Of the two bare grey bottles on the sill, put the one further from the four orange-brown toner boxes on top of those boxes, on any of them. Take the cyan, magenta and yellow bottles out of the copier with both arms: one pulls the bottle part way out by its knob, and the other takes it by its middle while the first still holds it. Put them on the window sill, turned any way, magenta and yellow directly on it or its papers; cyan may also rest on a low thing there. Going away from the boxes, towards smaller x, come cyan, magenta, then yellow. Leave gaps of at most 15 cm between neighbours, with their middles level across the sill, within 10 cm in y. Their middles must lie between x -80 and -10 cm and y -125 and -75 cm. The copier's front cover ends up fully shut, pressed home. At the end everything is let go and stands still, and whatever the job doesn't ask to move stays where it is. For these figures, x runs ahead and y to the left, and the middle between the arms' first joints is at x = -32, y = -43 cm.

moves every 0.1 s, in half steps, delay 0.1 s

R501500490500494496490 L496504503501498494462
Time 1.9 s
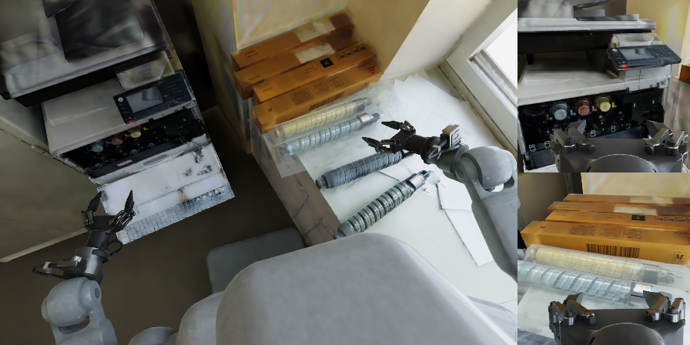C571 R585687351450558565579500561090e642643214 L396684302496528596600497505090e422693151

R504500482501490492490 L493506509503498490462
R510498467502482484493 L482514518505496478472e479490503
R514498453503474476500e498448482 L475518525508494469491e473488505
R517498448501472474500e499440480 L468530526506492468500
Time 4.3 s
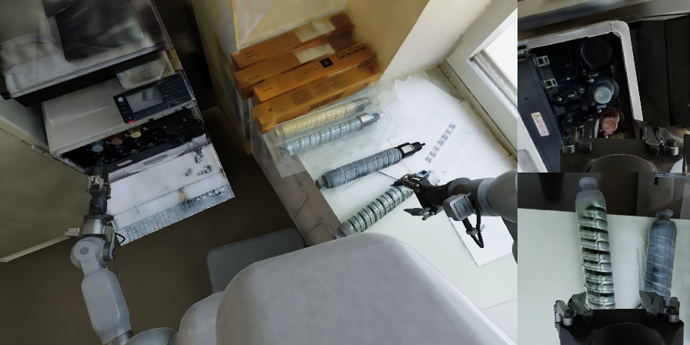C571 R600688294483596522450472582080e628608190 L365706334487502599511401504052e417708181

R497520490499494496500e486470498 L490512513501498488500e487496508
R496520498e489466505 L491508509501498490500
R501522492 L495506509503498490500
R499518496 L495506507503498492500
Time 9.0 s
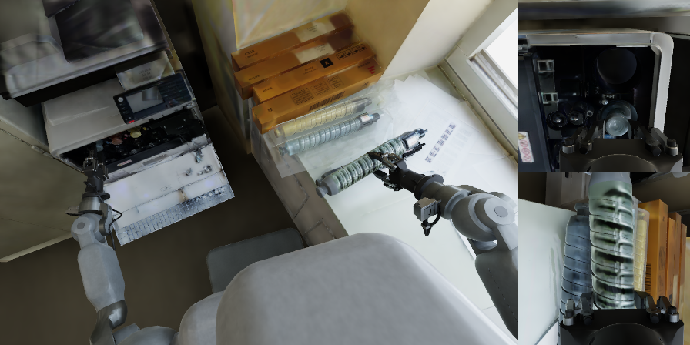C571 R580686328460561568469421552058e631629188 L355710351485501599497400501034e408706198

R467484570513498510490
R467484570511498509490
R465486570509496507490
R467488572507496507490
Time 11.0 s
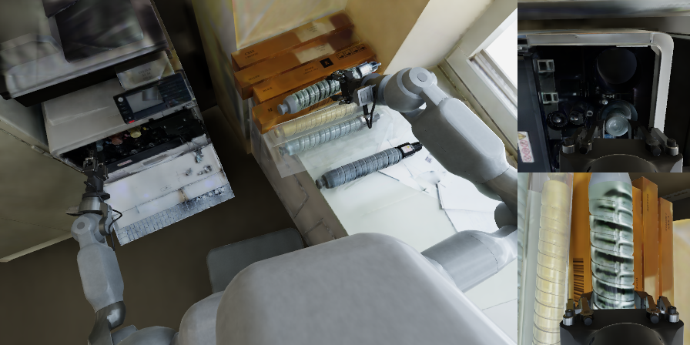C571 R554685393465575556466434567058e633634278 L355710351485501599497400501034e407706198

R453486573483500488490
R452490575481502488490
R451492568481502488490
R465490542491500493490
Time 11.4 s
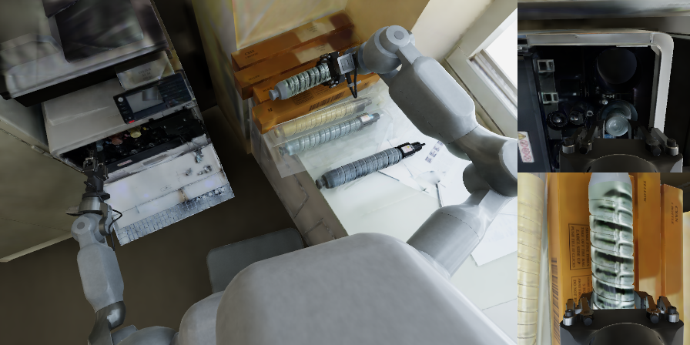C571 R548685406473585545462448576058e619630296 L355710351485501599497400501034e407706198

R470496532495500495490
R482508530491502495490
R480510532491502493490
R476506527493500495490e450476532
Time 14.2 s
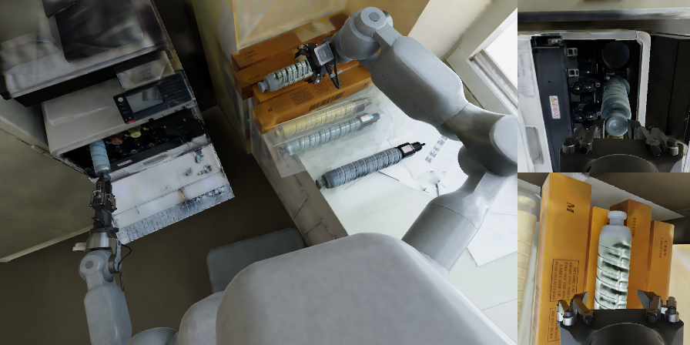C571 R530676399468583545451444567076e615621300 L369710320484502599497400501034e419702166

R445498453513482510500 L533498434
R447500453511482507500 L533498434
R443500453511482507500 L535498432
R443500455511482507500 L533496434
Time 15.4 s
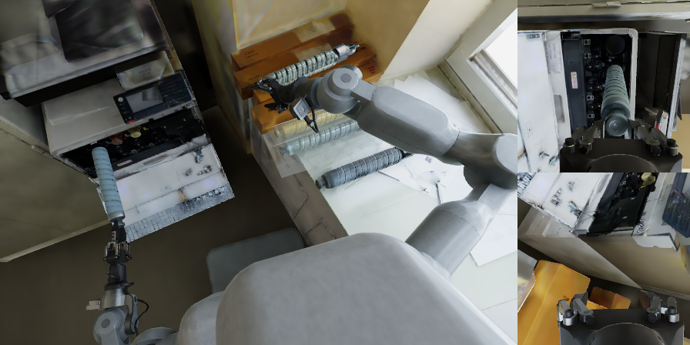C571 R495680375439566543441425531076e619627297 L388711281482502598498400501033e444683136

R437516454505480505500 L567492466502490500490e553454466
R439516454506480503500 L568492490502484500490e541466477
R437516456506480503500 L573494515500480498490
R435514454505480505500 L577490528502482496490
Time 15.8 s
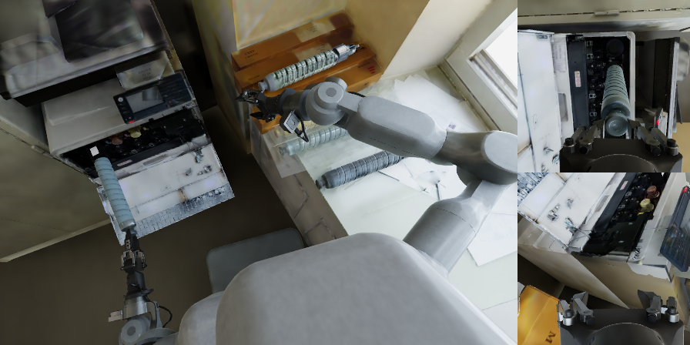C571 R483683367431563537440423519076e616628299 L401711278470503595498400502033e455678132

R437516456505482505500 L566488535504482499490e527514509
R437518454505482505500 L561488544504480499490e506524515
R437518454506480503500 L567490547502482498490
R439518454505480505500 L548490534504488499490
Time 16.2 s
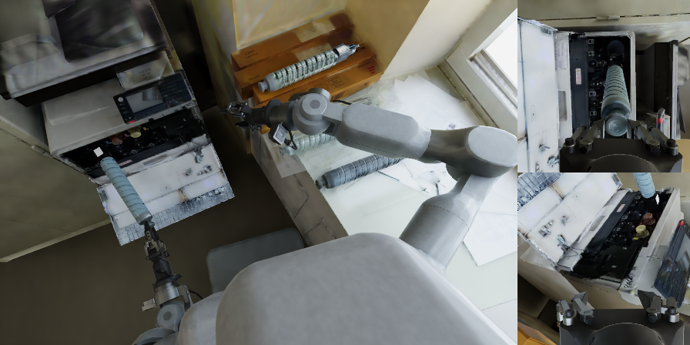C571 R471686359425559530440420508076e612630303 L413711285456503590498400502033e460682134

R437518456505482507500 L526490521504494499490e477518509
R441520458505484505500e467502524 L514492514502496500490e449512504
R439520458505482505500e465502524 L515494512
R439518458505482507500 L507494505
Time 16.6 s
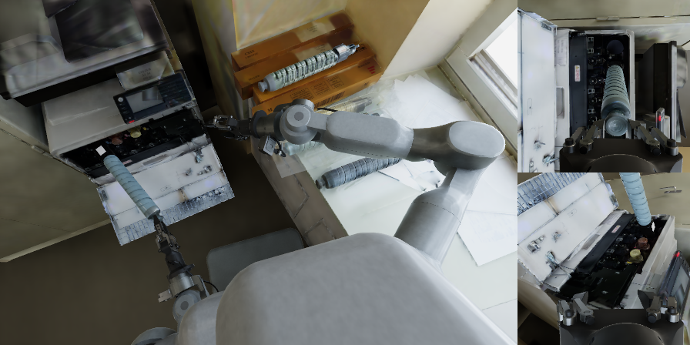C571 R459689351420555523443418497076e606631308 L416711288453502588497400500033e458685136

R440520460503484506500 L502494502e450498498
R441522458503484506500 L502494502e440498498
R439520458505484509500 L505490505
R441522456503484508500 L504492502
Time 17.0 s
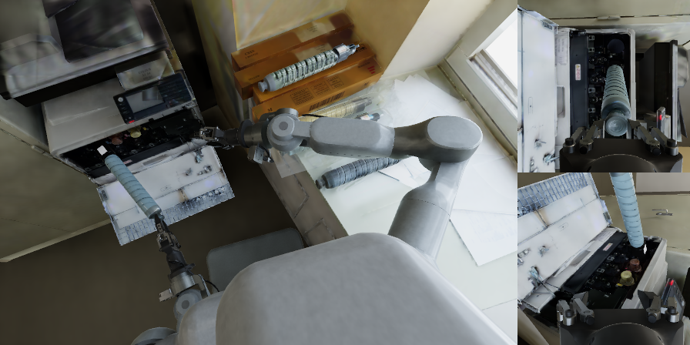C571 R447693343414549516449415488076e599634312 L417711288453502588497400501033e452685136

R441524456503484508500 L500494500
R438522460503486510500 L498496500e468498500
R439522458501486510500 Le468498500
R439522458501486508500
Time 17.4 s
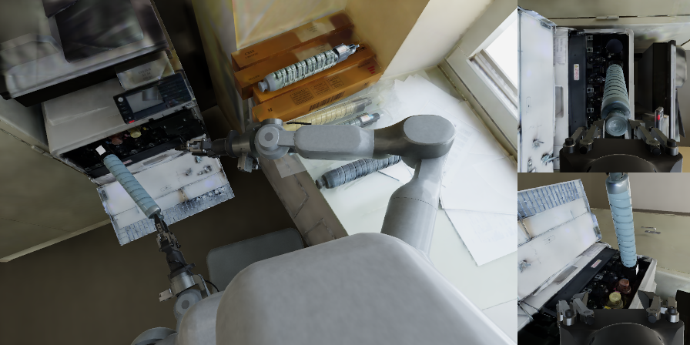C571 R437697336410544508455412482076e592638315 L416710288453501588497400500033e451685136

R437522460501486510500
R437522460501486510500
R438526462499488508500
R436522462499490510500
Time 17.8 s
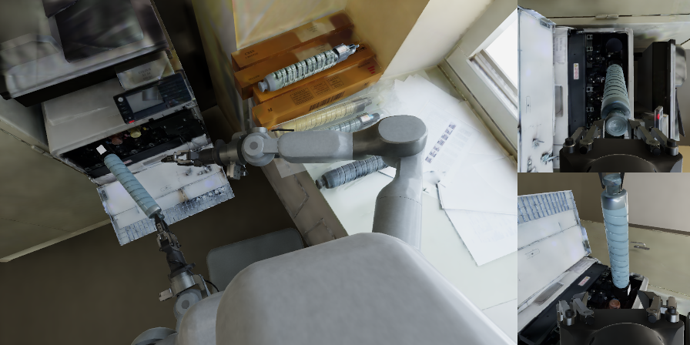C571 R423702328407537499464410477076e580645318 L417710288453501588497400500033e449685136

R436522462499490510500
R436524466497490508500
R431522469497492506500
R431520471499492506500
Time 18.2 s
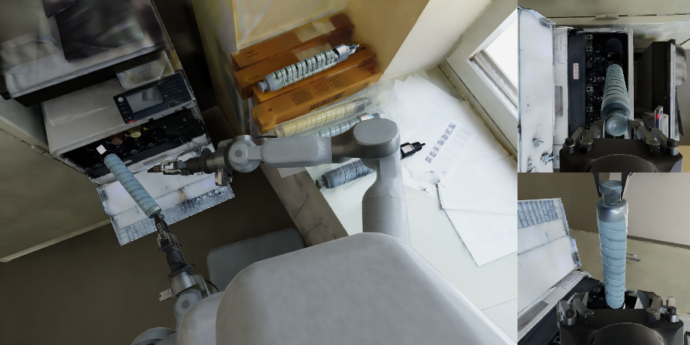C571 R411707322405532493471407476076e569651320 L417710288453501588497400500033e449685136

R429518475499494506500
R434518484
R439514486500498504500
R457506491
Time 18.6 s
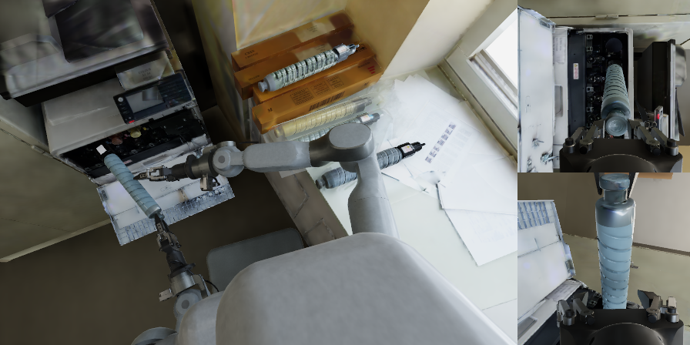C571 R398711318405529489474407475076e557655320 L417710288453501588497400500033e449685136

R466506496
R468504498
R470502498
R474500497
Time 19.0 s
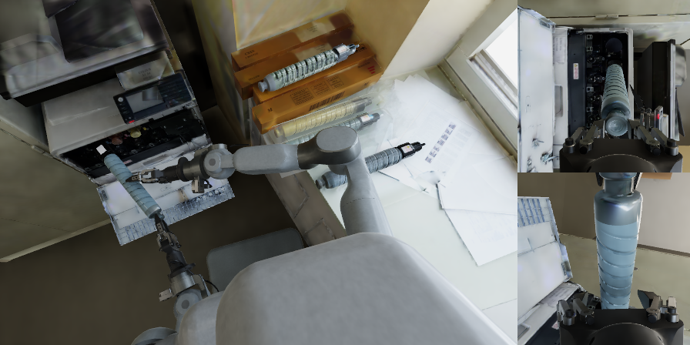C571 R393713317405529489474407475076e552657319 L417710288453501588497400500033e449685136

R480498499
R482498500
R484498500
R484498500
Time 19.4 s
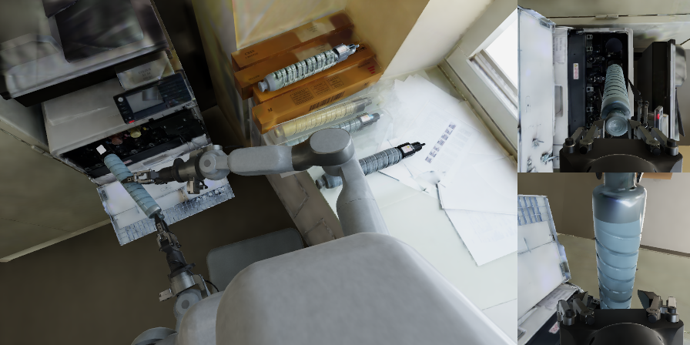C571 R389714316405529489474407475076e548659318 L417710288453501588497400500033e449685136

R486496500
R488496500e495518493
R492496501e499518494
R496496503
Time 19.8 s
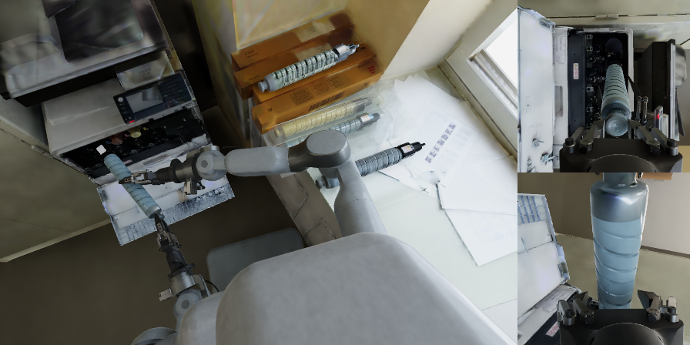C571 R387714316405529489475406475076e546660317 L417710288453501588497400500033e449685136

R500496504
R500496504
R500496504
R500496504
hold
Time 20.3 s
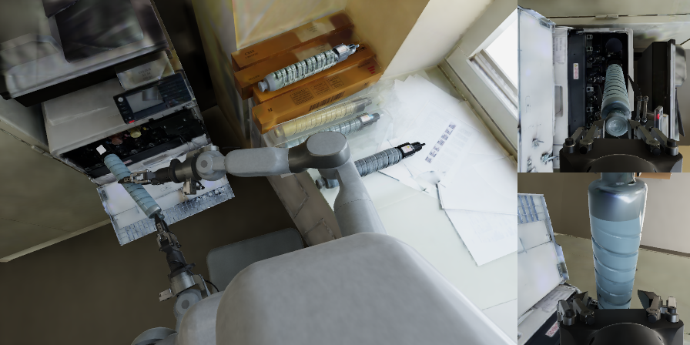C571 R387713316405528489475406475076e546661317 L417710288453501588497400500033e449685136

hold
hold
R500500502500500500460
R500500502500500500460
R500500500500500500460
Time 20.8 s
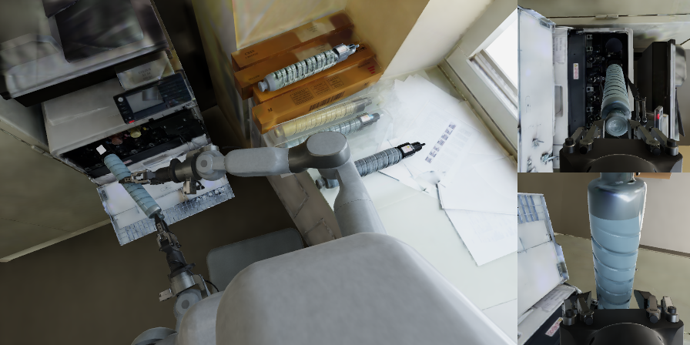C571 R387713317405528489475406475047e546661317 L417710288453501588497400500033e449685136

R500500500500500500460
R500500500500500500460
R500500500500500500460
R502500496 L504500497
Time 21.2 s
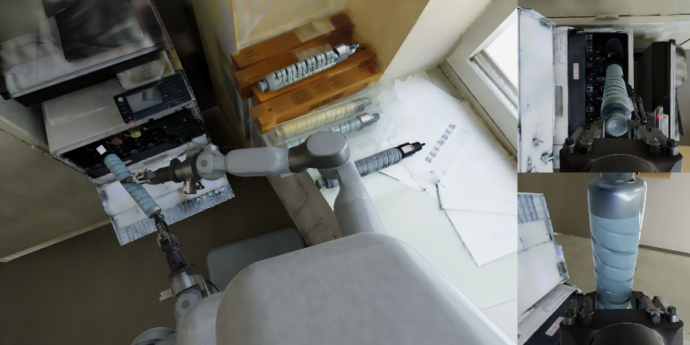C571 R387713316405528489475406475048e547661317 L417710288453501588497400500033e449684136

R507500493 L507500493
R509500491 L509500491
R509502491 L509500491
R509502489 L509500491500500500519
R509502489 L509502489500500500519
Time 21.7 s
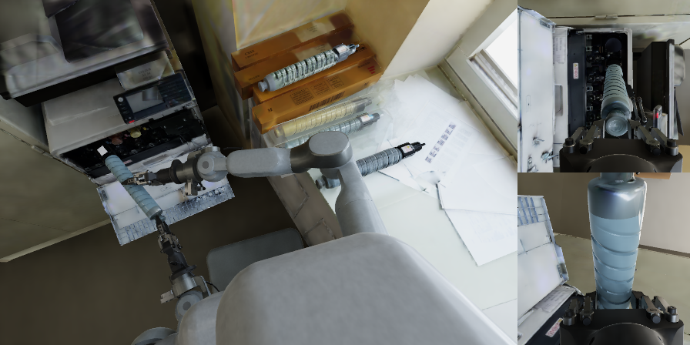C571 R389713315405528489475406475048e548661317 L418710287453501588497400500034e449683135

R509502489 L504502482498500500517
R507500491e513514496 L497510473496500498505
R519500480e525516497 L484510452
R528496469 L476510435
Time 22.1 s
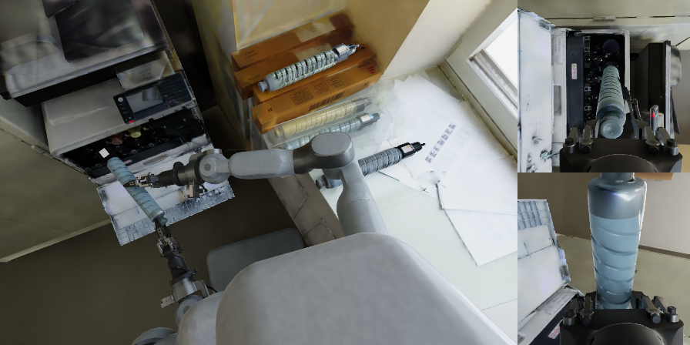C571 R391714313405529490474407475048e551662317 L418708282454500589497400498051e450678132

R530496468 L476514435
R546492471500502500490 L464512465496502500500
R562488471 L453510490496504500500e460482495
R568482472500504500490 L448508499498506502500e458492501
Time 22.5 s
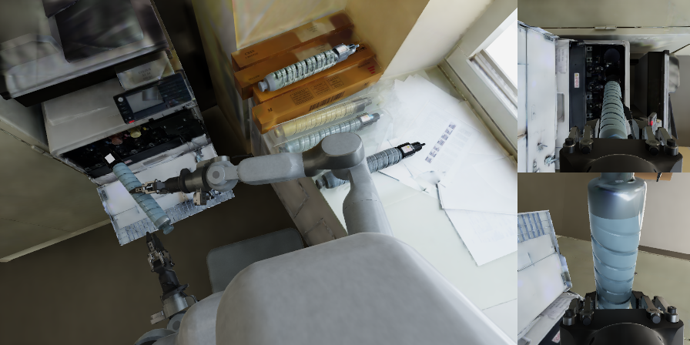C571 R400713306405529490474407476048e559662317 L411709275455500589497400499051e446670128

R568476490500506498490 L451510508498506502500
R571472497500506498490 L448512514496504500500
R570468505502508500490 L449508520496504500500
R572470507502508500490 L453508524498506500500
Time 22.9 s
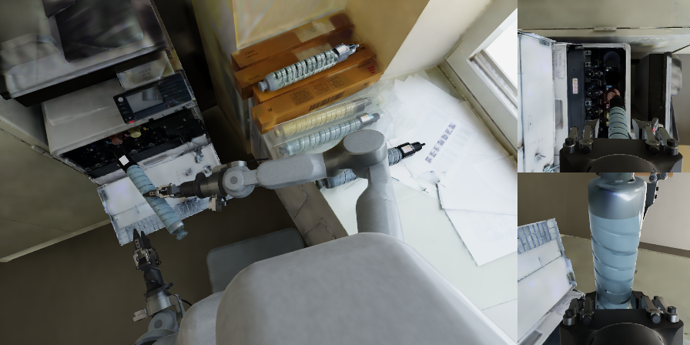C571 R413708305405530495472407476048e573659317 L401709278459501591497400499051e439671130

R572470507500508498490 L454510529
R571470513502508498490 L454510530498504500500
R571468513502508498490 L461508537498506500500
R573468515502510498490 L464508544496506501500
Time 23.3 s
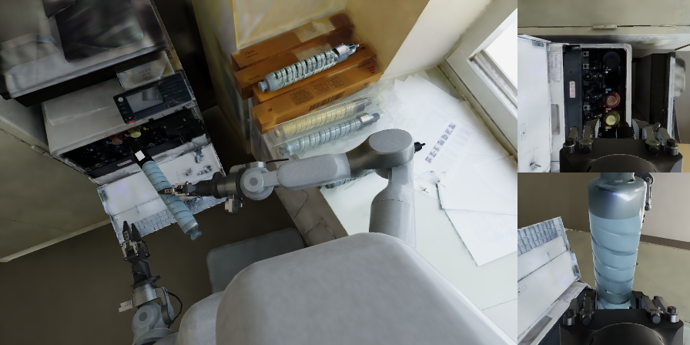C571 R427703306405532500469408477048e586654315 L393709285463500593497400499051e432675134

R571468515500510498490 L468508546498506500500
R570470517500510498490 L474508549498506500500e475538535
R572470519502510498490 L477512552498504500500e477540537
R570468521502510500490 L479508554498504500500
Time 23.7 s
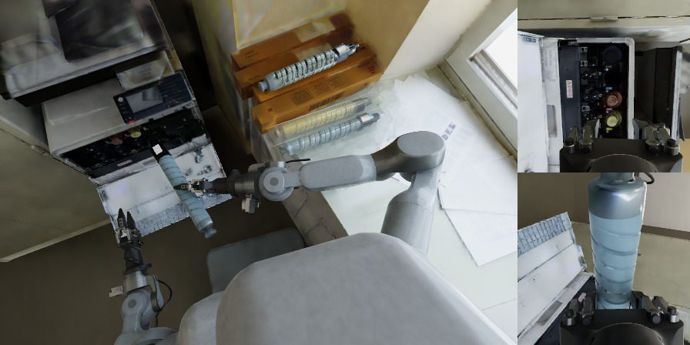C571 R440698308406534506465409479048e600649309 L389709295467500594498400499051e425682141

R570470521502510498490 L483510554498506500500
R572472521502510498490 L483510554498506500500
R570470519502510498490 L483512554496506498500
R572474521500512498490 L485512555496506498500
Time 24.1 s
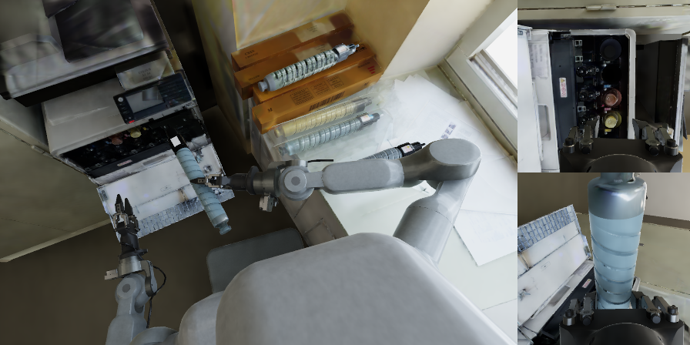C571 R452694312407535511463409480048e611645303 L386709305470500596498400499051e419687148

R572474521500512498490 L485510555e482534546
R572474523502510498490 L483512554498504500500e486534547
R572474523502510498490 L483512554498506500500
R573476525502512498490 L483514554498506500500
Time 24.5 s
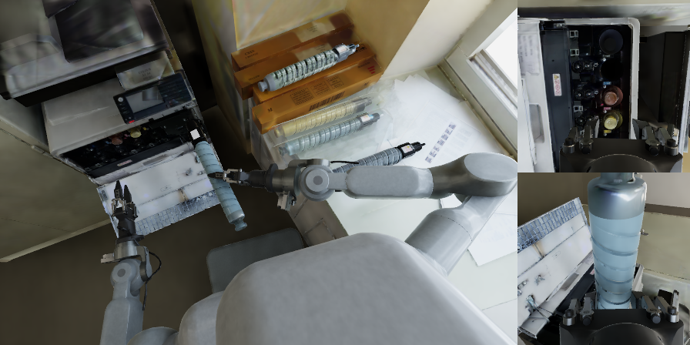C571 R468689315409538518459410483048e625640290 L383709318475500597498400499051e414693159

R571476525502512498490 L483512554498506498500
R571478525502514498490 L483514554496506498500
R573480525502514498490 L483512556
R574482523500512496490 L483512554498504500500
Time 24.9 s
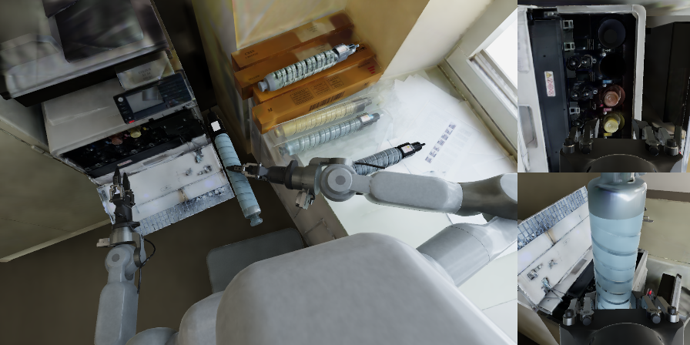C571 R482686319412539526456411485048e635637275 L380709329479500598498400500051e409697169

R575484526500514496490 L485512555498506500500
R575482528502514498490 L481514556496506500500
R573486525502514496490 L483512556496506498500e493520556
R575488526502514496490 L485512538e501516540
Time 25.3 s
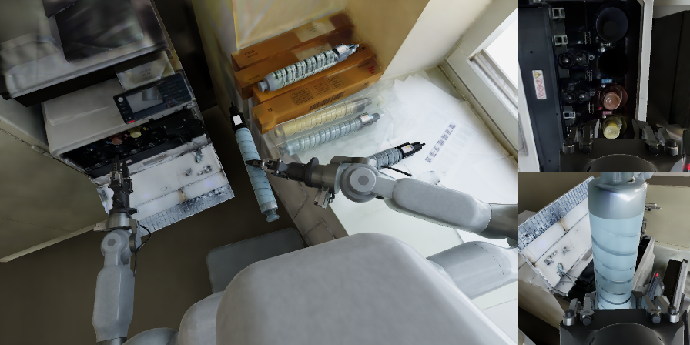C571 R496684324416542533452413489048e641635260 L378709341484500599498400500051e406700179

R574488523502514496490 L489514523
R575488526500516496490 L494516517
R574490523500514496490 L497512510
R576490522503514494490 L498512502
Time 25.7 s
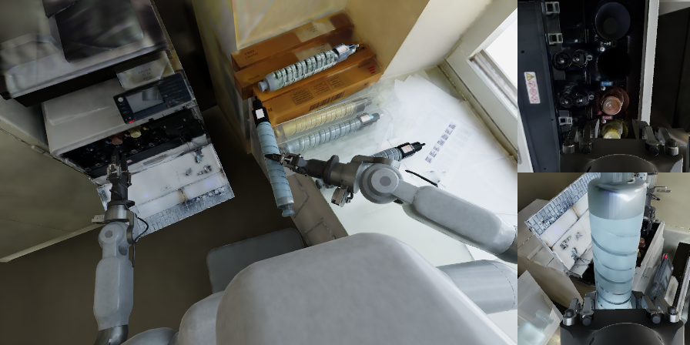C571 R510683327420545540449414493048e644634244 L377709345484500599498400500051e406702184

R576494524501516494490 L500514498
R576492522501516494490 L500512498
R576494518501516494490e497510427 L500512500
R576494520501516494490e495510429 L500512500
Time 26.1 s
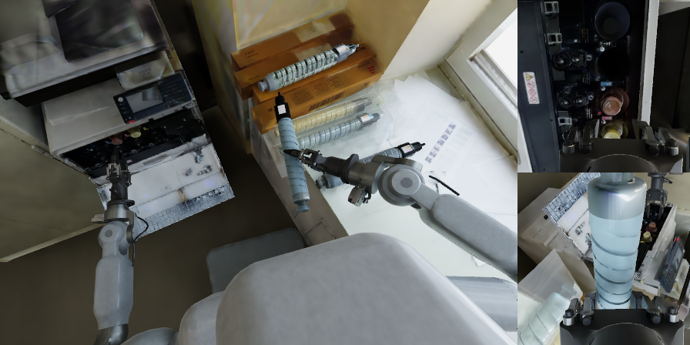C571 R523683330426549546444417498048e645634232 L377709345484500599498400500051e406702184

R574494517501518494490 L500510498
R578496518501518492490 L500506500
R577496514501516492490 L500504500
R577494512499516490490
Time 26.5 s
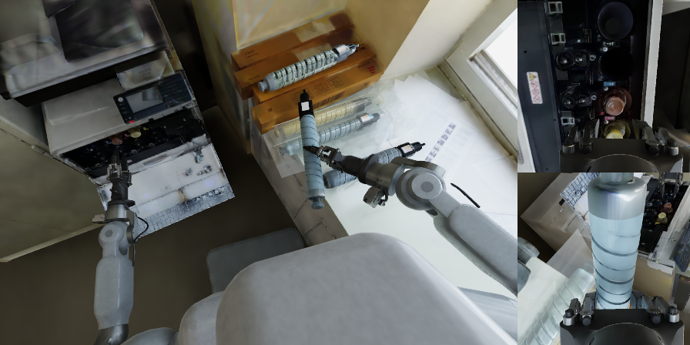C571 R539683333435553554439421505048e643635219 L376710345484501599497400501051e406702184

R579496512499518490490
R577494512499518490490
R578498506497518490490
R578498504498520488490
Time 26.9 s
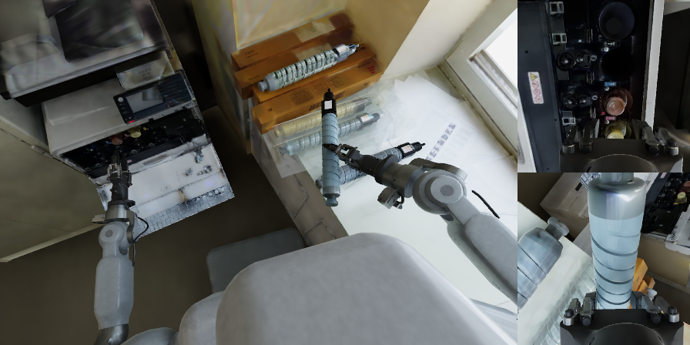C571 R554683334446559560434426514048e641634209 L376710345484501599497400501051e406702184

R578498504498520488490
R574496501498518488490
R577498498496518487490
R577498496496518487490
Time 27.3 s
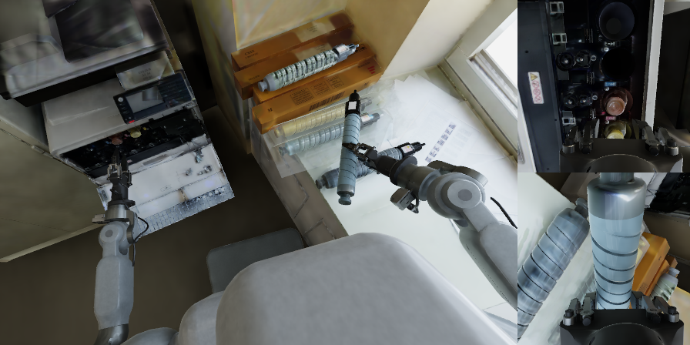C571 R570683334460565564430433525048e639633202 L376710345484501599497400501051e406702184

R577500496496520485490
R578500492496520485490
R574500491496518487490
R574500487494520487490
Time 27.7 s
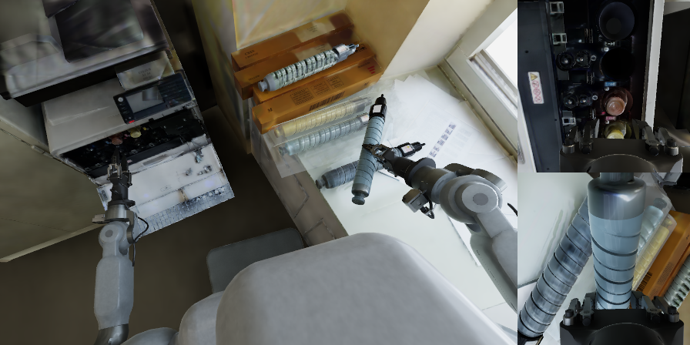C571 R585683332475571566428441537048e636631197 L376710345484501599497400501051e406702184

R576500485494522485490
R574500485494520485490
R571504483492520485490
R573504481492520485490
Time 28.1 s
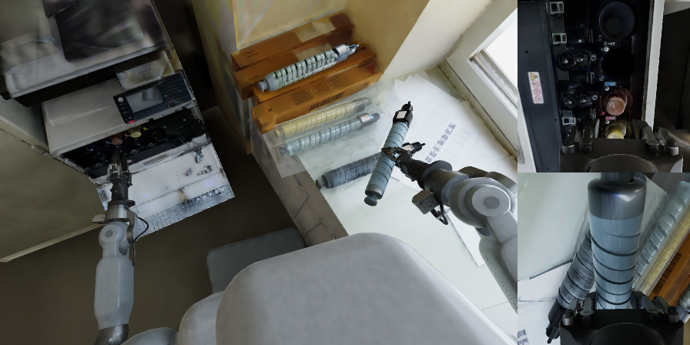C571 R600684328493576564429451550048e635628194 L376710345484501599497400501051e406702184

R571504479492520485490
R574504475492520485490
R572506473492520485490
R572506473492520485490
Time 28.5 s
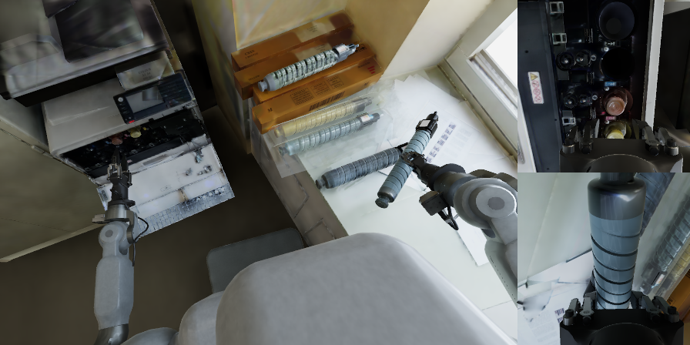C571 R613685323510580559432462563048e633625192 L376710345484501599497400501051e406702184

R568510470492520485490
R568512468492520485490
R567514466490520487490
R563520466490518487490
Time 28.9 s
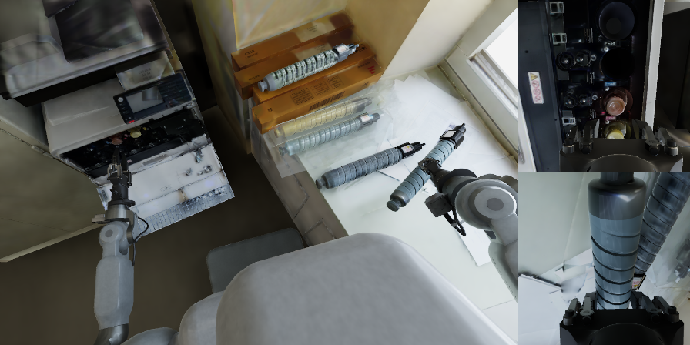C571 R627687316526582551438473574048e632621191 L376710345484501599497400501051e406702184

R565522466490518485490
R561526461490518487490
R555536465489516489490
R551546466489516489490e500462516
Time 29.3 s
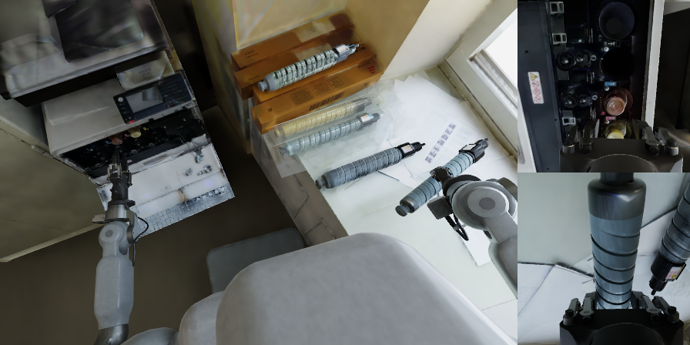C571 R639692310539582542446484582048e632617192 L376710345484501599497400501051e406702184

R542548469491512491490e501462520
R523534481493506495490
R511532489
R506534497
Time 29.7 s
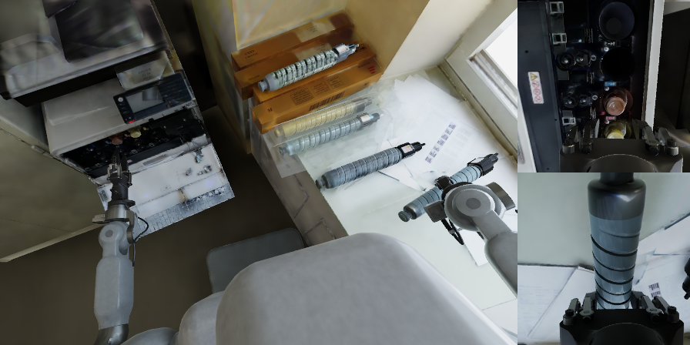C571 R644699305545581536450489586048e632613195 L376710345484501599497400501051e406702184

R504538497498502498490
R504530497
R500526498
R502520500
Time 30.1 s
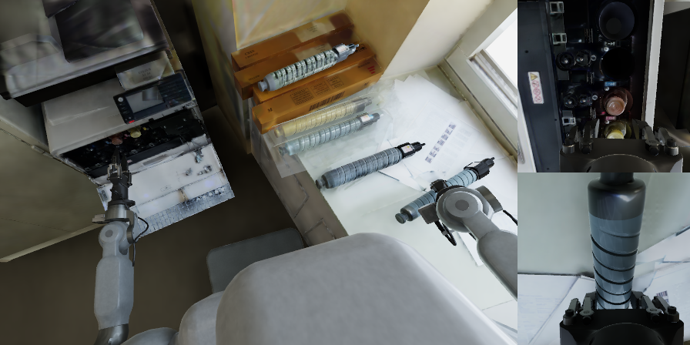C571 R645705304546581535451491587048e634612197 L376710345484501599497400501051e406702184

R502512500
R500510502
R502512502
R500516502
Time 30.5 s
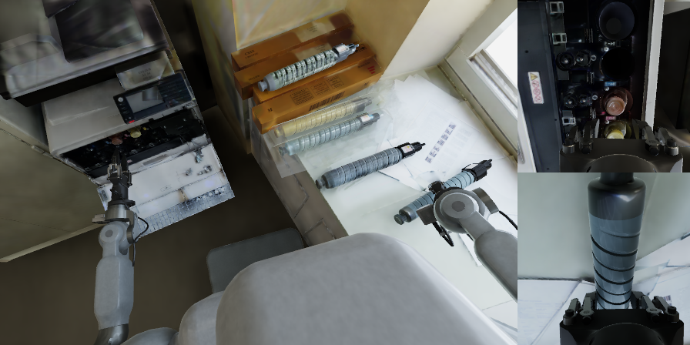C571 R645707304546581535451491587048e634612198 L376710345484501599497400501051e406702184

R500514502
R500508502
hold
hold
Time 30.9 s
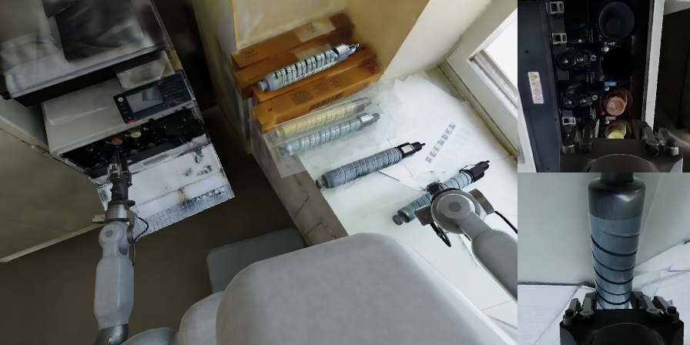C571 R645709304546581535451491587048e635612199 L376710345484501599497400501051e406702184

hold
R502500502500500500529 L495500509
R500500502500500500529 L491500521
R500488502500500500526 L483500536
